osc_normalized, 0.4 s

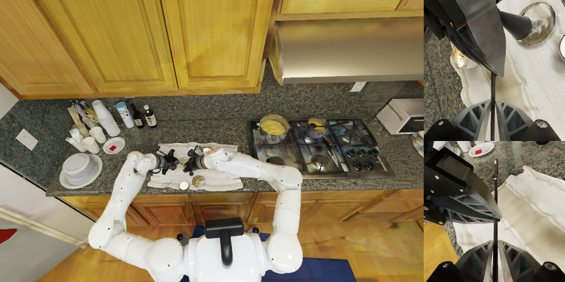R 503 186 151, 34 68 -65, 75 -61 -25, 5. L 526 219 149, 44 -48 -76, -64 42 -64, 3. Camera -109 32 1116, 63 -2 -78, -6 -100 -2

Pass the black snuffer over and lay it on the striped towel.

[-0.005, 0.003, 0.003, -0.001, -0.002, 0.004, 1.00, 0.001, -0.002, 0.001, 0.000, 0.000, 0.000, 0.23]
